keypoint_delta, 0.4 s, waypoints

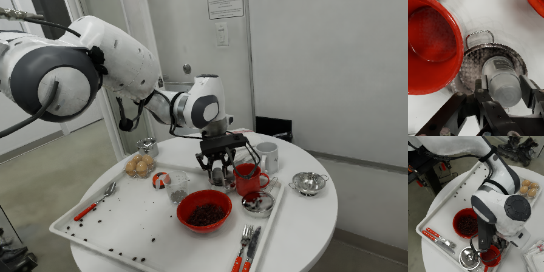R -25 512 762, -3 100 0, -98 -3 -20, 38. Camera 576, -6 43 90, 99 14 0

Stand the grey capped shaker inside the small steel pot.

R503506506470500490544502505
